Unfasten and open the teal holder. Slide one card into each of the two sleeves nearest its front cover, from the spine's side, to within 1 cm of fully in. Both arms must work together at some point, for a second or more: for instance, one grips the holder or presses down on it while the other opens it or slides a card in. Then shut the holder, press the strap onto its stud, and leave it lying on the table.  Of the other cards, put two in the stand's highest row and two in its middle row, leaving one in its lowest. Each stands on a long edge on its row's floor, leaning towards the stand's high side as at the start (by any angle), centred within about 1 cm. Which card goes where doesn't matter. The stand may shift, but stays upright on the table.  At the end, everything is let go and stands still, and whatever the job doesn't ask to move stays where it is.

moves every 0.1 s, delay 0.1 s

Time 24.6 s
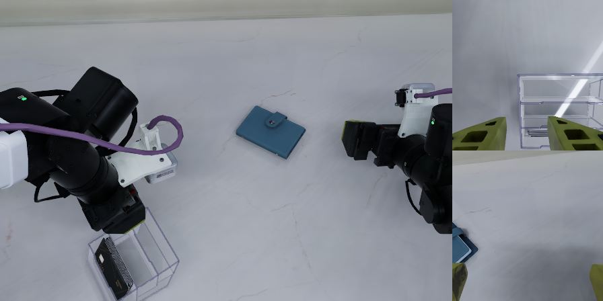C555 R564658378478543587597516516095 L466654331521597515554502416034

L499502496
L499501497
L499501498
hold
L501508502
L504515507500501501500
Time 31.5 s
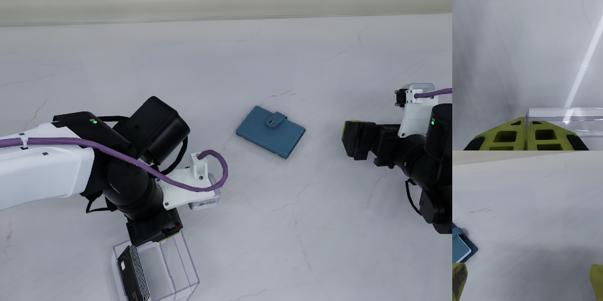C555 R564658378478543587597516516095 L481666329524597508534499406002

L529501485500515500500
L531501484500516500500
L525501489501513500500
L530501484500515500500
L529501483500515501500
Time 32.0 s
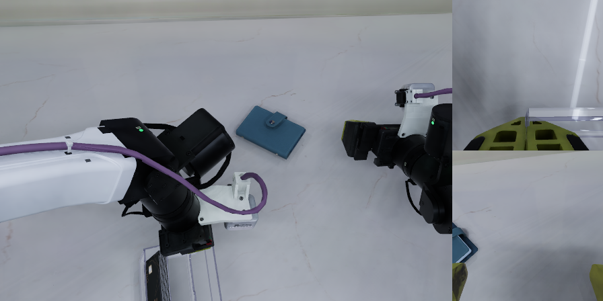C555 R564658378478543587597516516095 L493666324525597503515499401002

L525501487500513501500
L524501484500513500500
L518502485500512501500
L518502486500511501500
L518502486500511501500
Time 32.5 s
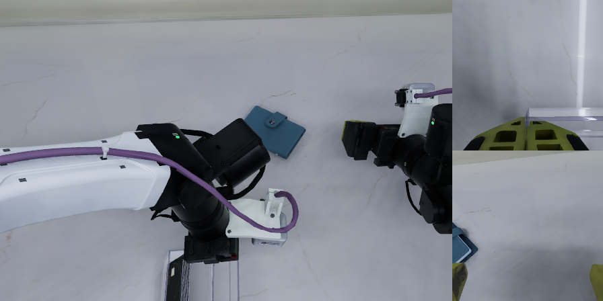C555 R564658378478543587597516516095 L503666320526597500499500400002

L511502490499508501500
L508502492499506501500
L507503492499505501500
L508504491499506501500
L509504490499506501500
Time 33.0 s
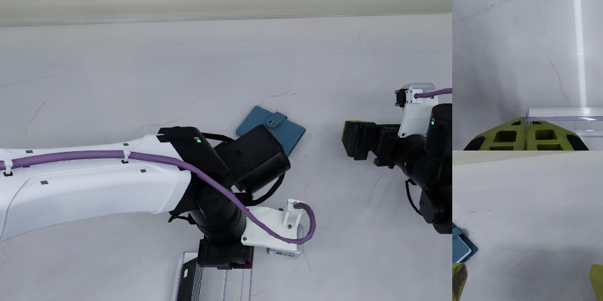C555 R564658378478543587597516516095 L508666318526597498491500400002

L508503491499505501500
L505505492500504501500
L502507494
L501507495
L500507496
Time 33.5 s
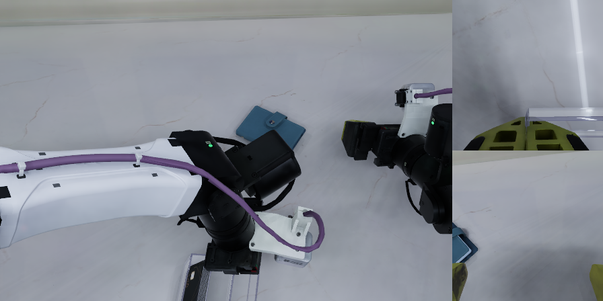C555 R564658378478543587597516516095 L510666316525597497486500401002

L500506496
L500505496
L500505496
L500505496
L500505496
L499505497
L498505498
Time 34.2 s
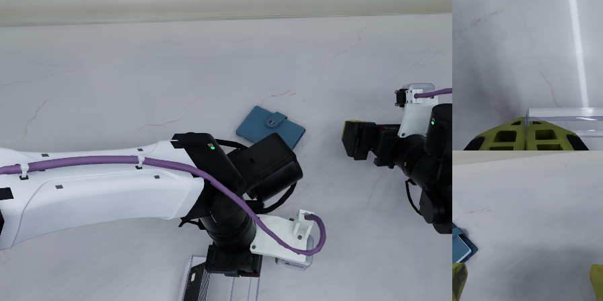C555 R564658378478543587597516516095 L510667315525597496485500401002

L498504499
L499502500
hold
hold
hold
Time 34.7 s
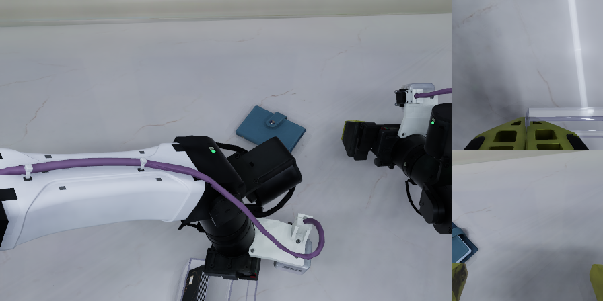C555 R564658378478543587597516516095 L509668315524597495485499401002

hold
hold
L500500500500500500540
L500500500500500500540
L500500500500500500540
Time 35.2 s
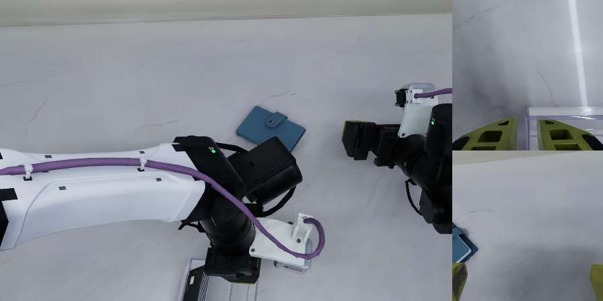C555 R564658378478543587597516516095 L510668315524597496485499401030

L500500500500500500519
L500500500500500500510
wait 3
L500493500
L500485500
L500478501
L501470501
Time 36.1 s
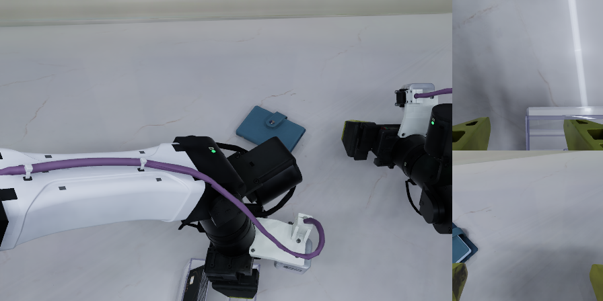C555 R564658378478543587597516516095 L510667315524597495485499401059

L505457517501494496500
L506446532502488494500
L508452544503482492500
L505467549503477491500
L499485535500481495500
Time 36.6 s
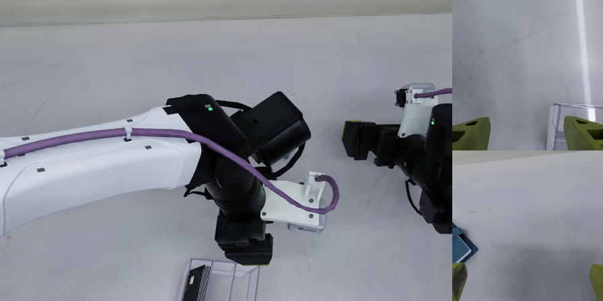C555 R564658378478543587597516516095 L514654324531595501493504400059

L502493535500480495500
L508494542502479493500
L509493544503480492500
L511492550505478491500
L513490554506477490500
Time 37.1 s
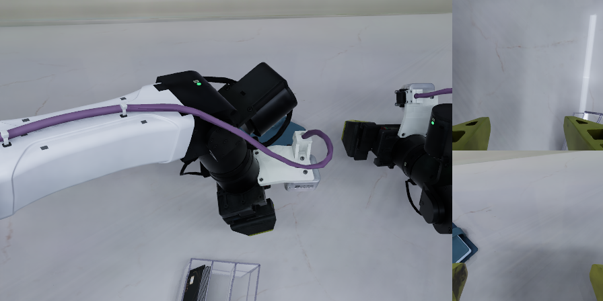C555 R564658378478543587597516516095 L513654335534594507514502401059

L513489551506479491500
L512490554506478490500
L511490557506476490500
L510490552506478490500
L510489555507477490500
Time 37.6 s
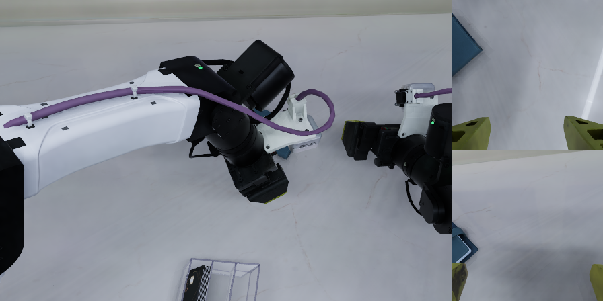C555 R564658378478543587597516516095 L517654351539590519537503407059

L510488557507476490500
L510487554507478490500
L509488557508477490500
L508488559507476490500
L508488555507478490500
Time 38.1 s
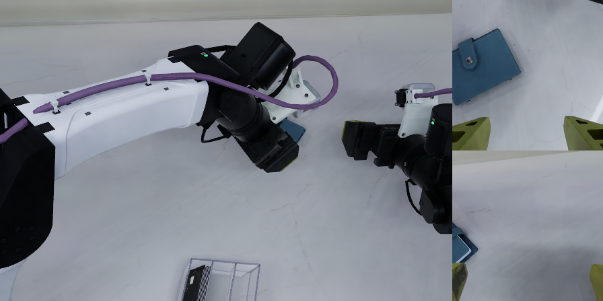C555 R564658378478543587597516516095 L520655363541587529555503416059

L507489557508476490500
L505489558508474489500
L506488553508477490500
L503498546507482492500
L500504538506486494500
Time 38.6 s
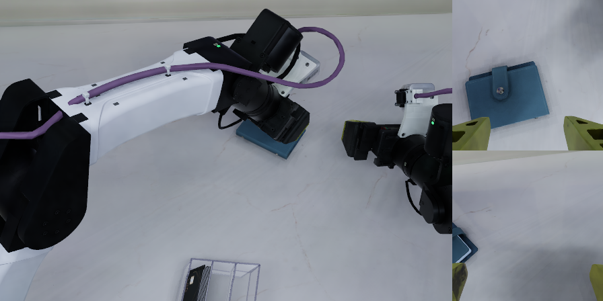C555 R564658378478543587597516516095 L524656378540582541571501430059

L500507534505489495500
L500507530505491495500
L500502528506492495500
L499498525507493495500
L499499523506493496500
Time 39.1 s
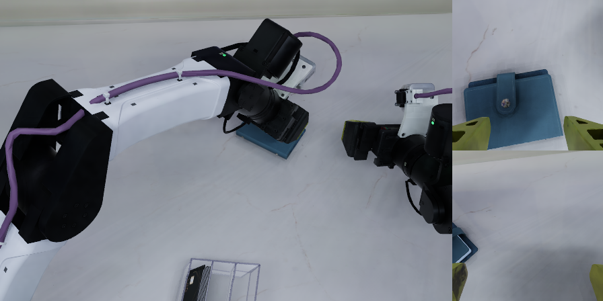C555 R564658378478543587597516516095 L525662382539581543575499434059

L497503521505494497500
L495508519504494498500
L494510519503494498500
L494510518503494498500
L494507518503494499500
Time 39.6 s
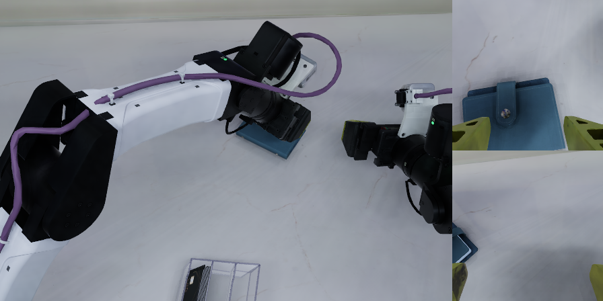C555 R564658378478543587597516516095 L526664384540580545576499435059

L494504516503494499500
L494501516503494498500
L494499516504494498500
L494499516504494498500
L493499515503494498500
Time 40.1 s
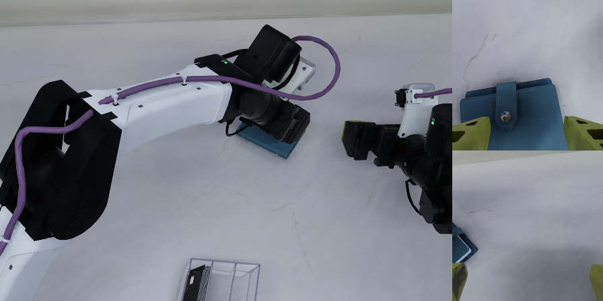C555 R564658378478543587597516516095 L526665385540579546576499435059

L494499514503495499500
L495500510502496499500
L498502504
L501501500
L502501499
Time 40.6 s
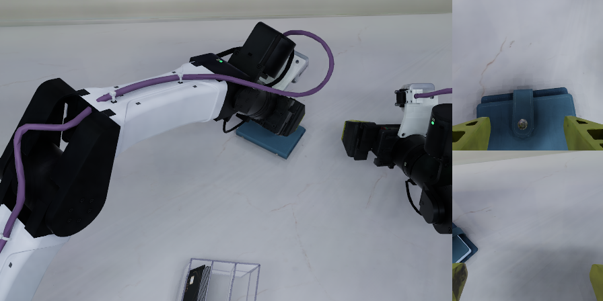C555 R564658378478543587597516516095 L524665389538577550579500439059

L502500498
L502500498
L502500498
L502499498
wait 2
L500505503
L500510506
L501510506
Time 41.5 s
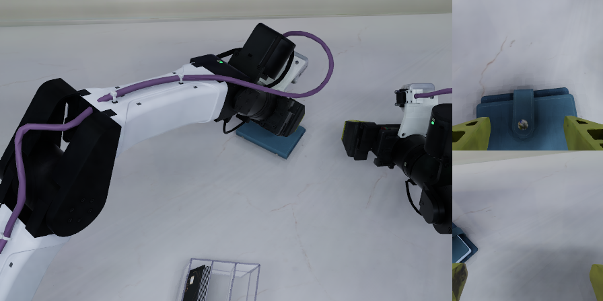C555 R564658378478543587597516516095 L524666389538578550580500439059

L502509506
L502503507
L503496507502501498500
L502497507502501498500
L501500506
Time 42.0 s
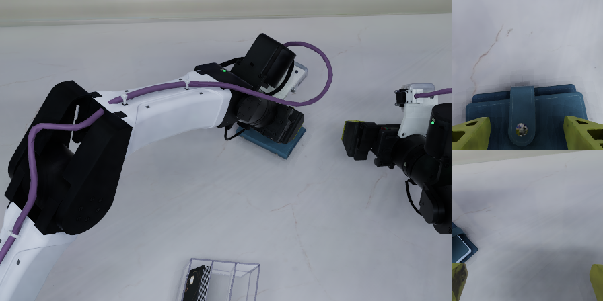C555 R564658378478543587597516516095 L524671389537579549580500439059

L501501506
L500503505
L500505505
L499506504
L498506503
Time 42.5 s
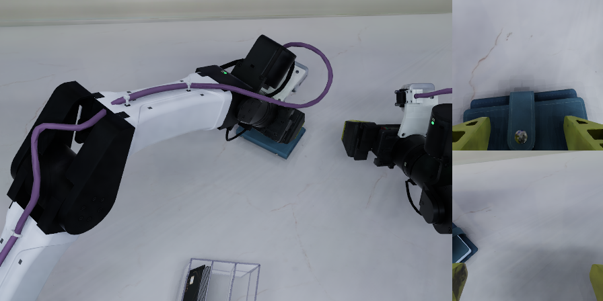C555 R564658378478543587597516516095 L525672390538578550579500439059

L497504502
L497502502
L497502502
L498501502
hold
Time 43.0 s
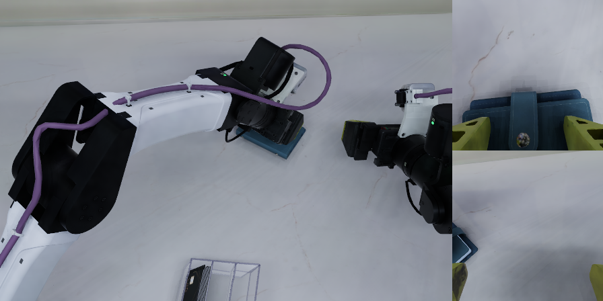C555 R564658378478543587597516516095 L524673390538578550580500440059

hold
hold
L501501498
L501501498
L501501498
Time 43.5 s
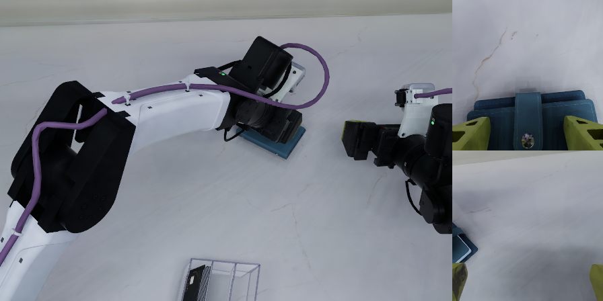C555 R564658378478543587597516516095 L524673391538578550580501440059

hold
hold
hold
L501499500500500500460
L501499500500500500460
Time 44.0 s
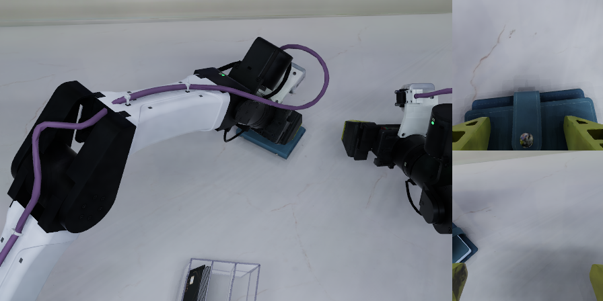C555 R564658378478543587597516516095 L524674391538578550579500439050

L500499500500500500460
L501499500500500500479
L500499500500500500480
L501499500500500500480
L500499500500500500480
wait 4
L500490500
L500481500
L495475497500504500490
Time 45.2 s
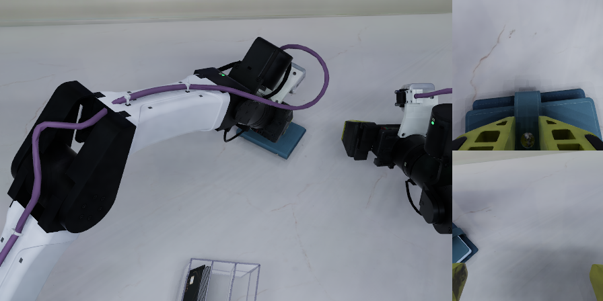C555 R564658378478543587597516516095 L524674391538578550579500439021

L490470495501508500490
L479471491501515499490
L469471485501521499490
L463471484502524499490
L465471485503526497490
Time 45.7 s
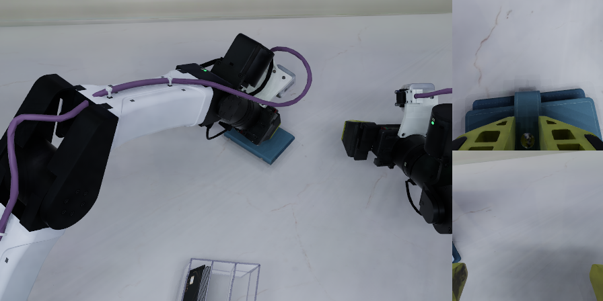C555 R564658378478543587597516516095 L517673387542581541571499429021

L470471484504528496490
L472471482505530495490
L473471480505531495490
L472471477504531495490
L471471476503531495490
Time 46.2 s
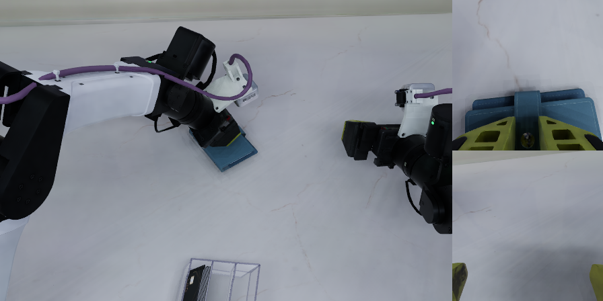C555 R564658378478543587597516516095 L502673382553581526546498411021

L470472473503531495490
L469474471502531496490
L468476468501531496490
L468477466500532496490
L468475467500532496490
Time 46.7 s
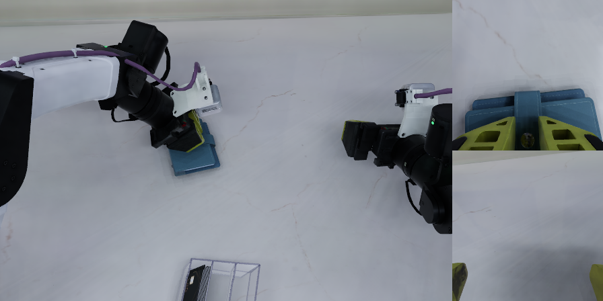C555 R564658378478543587597516516095 L488672376560580507515498401020

L468473470501531495490
L468477468499531495490
L466484464497531496490
L467489463494529497490
L476493465493522497490
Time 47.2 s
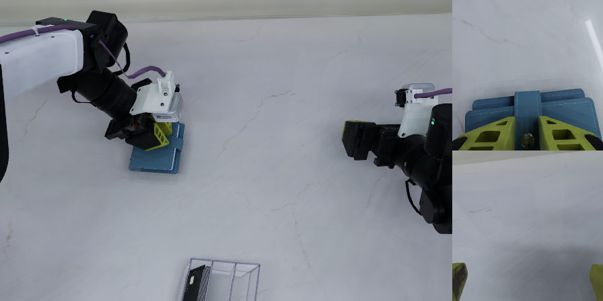C555 R564658378478543587597516516095 L474667372560579491480505402020

L481494467492518498490
L484492469492516498490
L489493475492512498490
L492496479492507498490
L495500481491503499490
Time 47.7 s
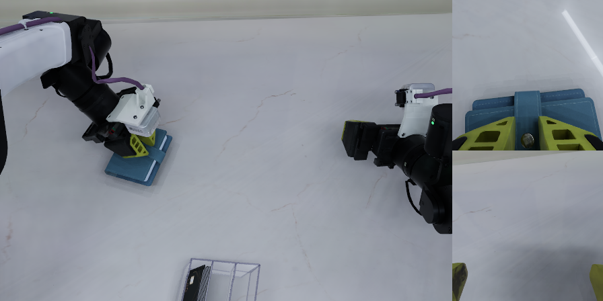C555 R564658378478543587597516516095 L467667367558579479460505409020

L497502482491501500490
L498504483491500500490
L497506483491500500490
L498507483491500500490
L498509484492500500490
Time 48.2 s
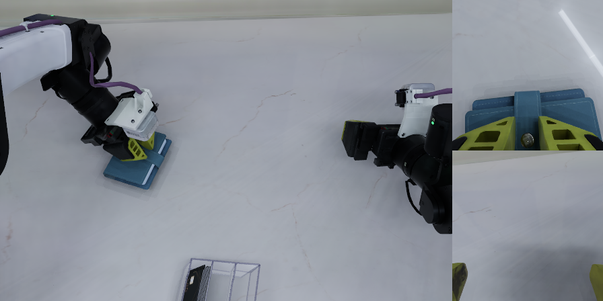C555 R564658378478543587597516516095 L467669366558579477458505410020

L498509485492499500490
L498508486492499500490
L498505486493499500490
L498502486493499500490
L498500486493499500490
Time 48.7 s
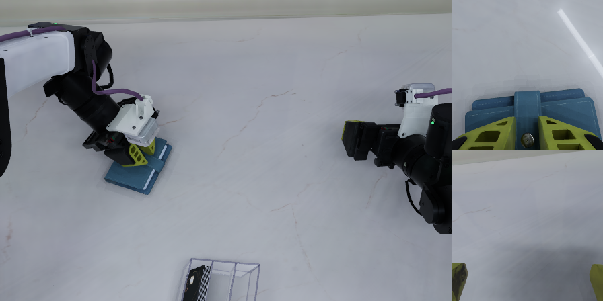C555 R564658378478543587597516516095 L467672365557578477458504410020

L498498487493499500490
L498498486492499500490
L498498486492499500490
L498498486492499500490
L498498487493499500490
L499498490494499499490
L500497494496499499490
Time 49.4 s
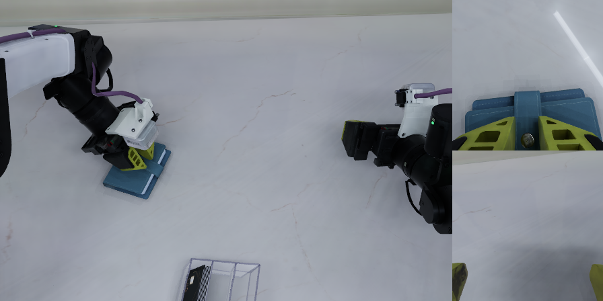C555 R564658378478543587597516516095 L466673363557578474458501409020

L501497497
L502498499
L502498501
L501499501
hold
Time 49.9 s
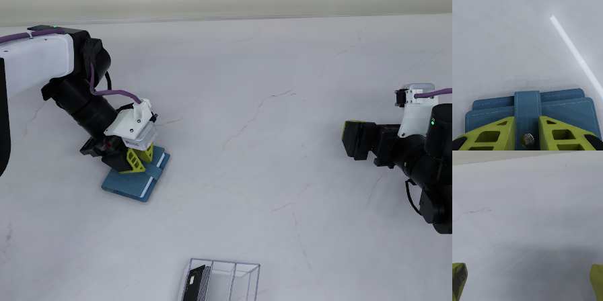C555 R564658378478543587597516516095 L466672362558577472458498409020

hold
hold
L500500501501500500514
L500500501501500500506
L500500501501501500505
hold
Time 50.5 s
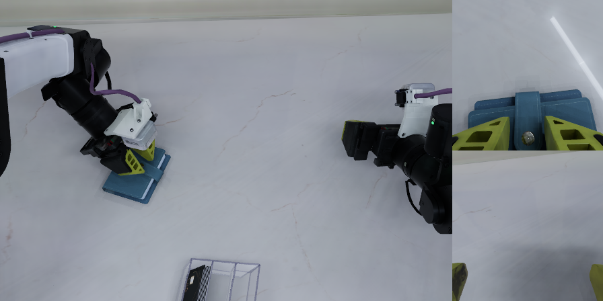C555 R564658378478543587597516516095 L467672362558576472458498409028

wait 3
L500492501
L500484501
L500476501
L500471502
L505471492502493503500
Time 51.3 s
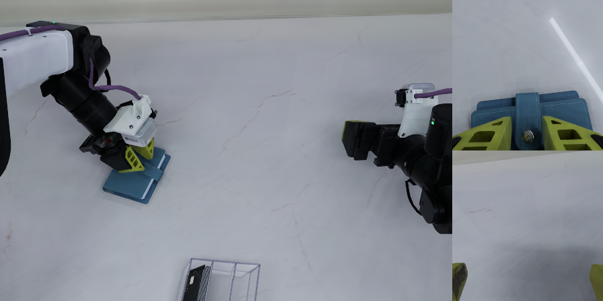C555 R564658378478543587597516516095 L467670362558576471458497409027

L509471481502486505500
L512475476502479507500
L516478483505475508500
L518487490507473509500
L516493492506471510500
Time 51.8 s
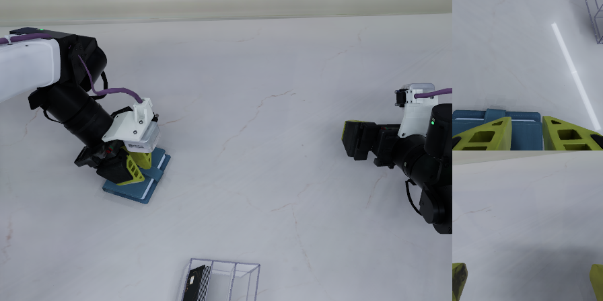C555 R564658378478543587597516516095 L469663350558578478475491404027

L515494495507470510500
L515492497508469510500
L515491498508469510500
L515490498509468509500
L514490499509468509500
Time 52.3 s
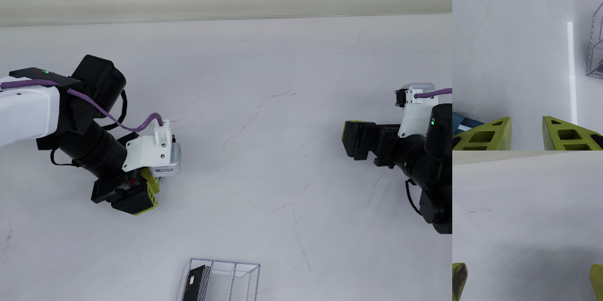C555 R564658378478543587597516516095 L474663339551586493507488401026

L513490498509467509500
L513489498509466508500
L513488498510466508500
L512488497510465507500
L512487498510465507500
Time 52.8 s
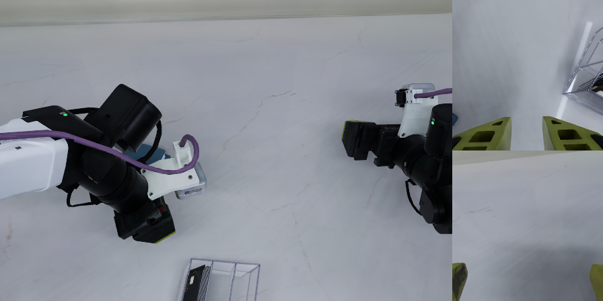C555 R564658378478543587597516516095 L479663329537593506538491408026

L512487497510464506500
L511487496510464506500
L510486494510464506500
L509484494510464506500
L511482495511464506500
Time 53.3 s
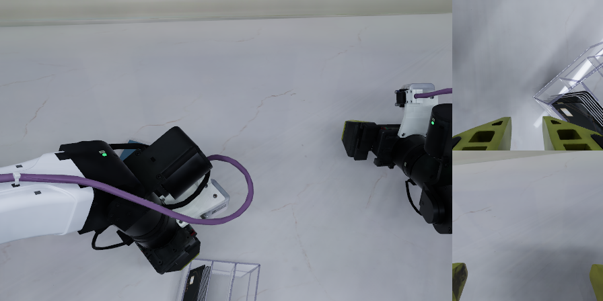C555 R564658378478543587597516516095 L484663320520597516566499425026

L512483495511464506500
L511487493510464507500
L509489491509464507500
L508489491509465507500
L507489493510468506500
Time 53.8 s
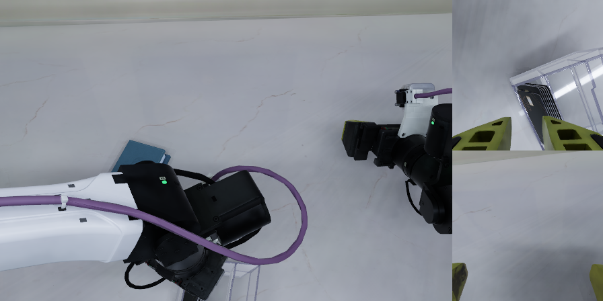C555 R564658378478543587597516516095 L490660311502597522587509451026

L504490496510474505500
L503492498510480503500
L503493500510485502500
L504493502509489501500
L506494502509491501500
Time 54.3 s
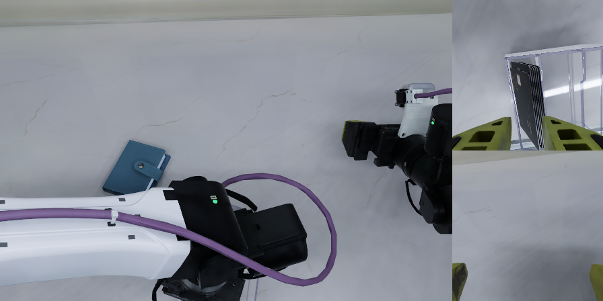C555 R564658378478543587597516516095 L492660306489597522595517474026

L507494503509492500500
L508495502509493500500
L508495502509494500500
L507494505509496500500
L506493507509497499500
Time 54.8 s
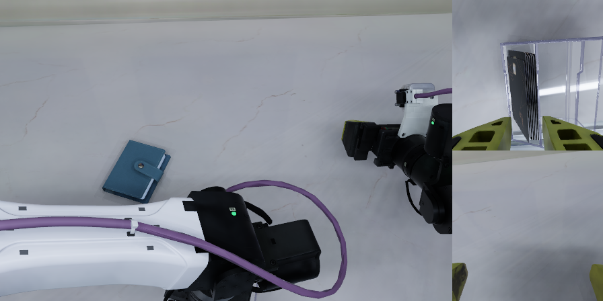C555 R564658378478543587597516516095 L493660303485597521596519481026

L504493509509498499500
L505493509509499499500
L505493510509499499500
L505493510509499499500
L504494509508500499500
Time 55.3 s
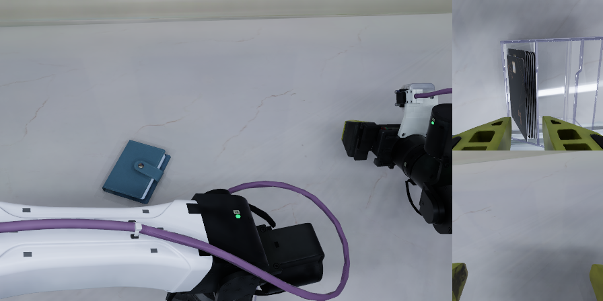C555 R564658378478543587597516516095 L493660303485596522597519483026

L503496507506500499500
L502498505504500500500
L502498504
L502499502
hold
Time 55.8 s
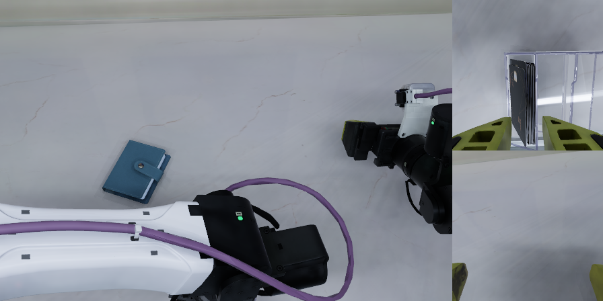C555 R564658378478543587597516516095 L494659305485595528597520485026

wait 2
L499507499
L499512499
L499515499
L497517499
L498516499
